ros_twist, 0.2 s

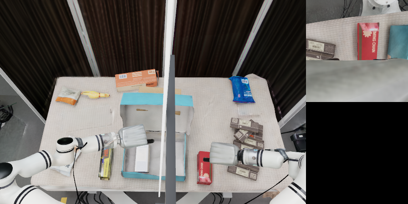R 290 -223 160, -8 1 -100, 9 100 1, 66, tips -21 81 131, -34 135 145, -31 76 88, -43 78 70, -59 76 60. L 345 95 183, 5 -16 -99, 21 -96 17, 87, tips 2 72 139, 15 145 149, 19 75 87, 34 77 76, 49 78 63. Camera -33 17 1200, 49 2 -87, 3 -100 -1

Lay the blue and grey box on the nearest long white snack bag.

right_twist: {linear: {x: 0.000, y: 0.000, z: 0.000}, angular: {x: 0.00, y: 0.00, z: 0.00}}
right_gripper: {position: 0.072}
right_thumb: {thumb_x: 0.000, thumb_y: 0.000, thumb_z: 0.000}
right_index: {index_x: 0.000, index_y: 0.000, index_z: 0.000}
right_middle: {middle_x: 0.000, middle_y: 0.000, middle_z: 0.000}
right_ring: {ring_x: 0.000, ring_y: 0.000, ring_z: 0.000}
right_little: {little_x: 0.000, little_y: 0.000, little_z: 0.000}
left_twist: {linear: {x: -0.020, y: -0.015, z: -0.144}, angular: {x: 0.18, y: 0.04, z: -0.23}}
left_gripper: {position: 0.090}
left_thumb: {thumb_x: 0.000, thumb_y: 0.000, thumb_z: 0.000}
left_index: {index_x: 0.000, index_y: 0.000, index_z: 0.000}
left_middle: {middle_x: 0.000, middle_y: 0.000, middle_z: 0.000}
left_ring: {ring_x: 0.000, ring_y: 0.000, ring_z: 0.000}
left_little: {little_x: 0.000, little_y: 0.000, little_z: 0.000}
